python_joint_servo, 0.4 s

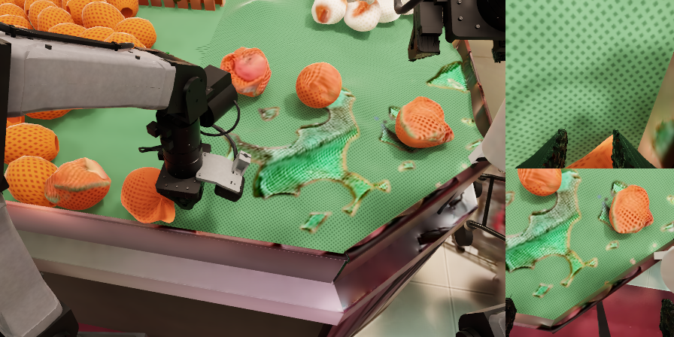R joints 15 77 100 -84 7 14, 277 -221 311, 49 1 -87, -2 -100 -2, 94. L joints -32 103 67 -58 -4 64, 255 132 36, -4 10 -99, -99 10 5, 32. Camera -84 -8 559, 61 4 -79, 3 -100 -3
right.servo_j([0.256, 1.344, 1.737, -1.459, 0.117, 0.242])
right.gripper.move(0.094)
left.servo_j([-0.552, 1.799, 1.165, -1.016, -0.068, 1.109])
left.gripper.move(0.032)

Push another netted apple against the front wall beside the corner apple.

left.servo_j([-0.493, 1.729, 1.047, -0.947, -0.098, 1.147])
